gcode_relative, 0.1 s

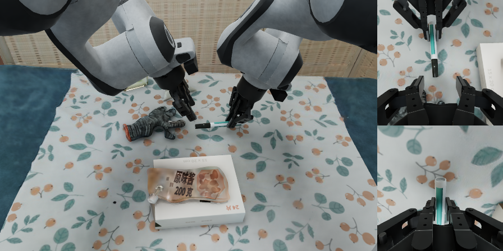R 599 -156 48, -2 30 -95, -99 -13 -2, 15. L 576 -32 112, 1 -45 -89, -100 -5 2, 51. Camera -57 3 679, 71 -4 -71, -2 -100 4

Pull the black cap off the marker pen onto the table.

T1 G91 G1 X0.0 Y2.2 Z4.1 A0.3 B0.0 C-0.4 S0.3
T2 G91 G1 X1.8 Y-3.4 Z-6.5 A-0.1 B-0.1 C0.0 S50.9
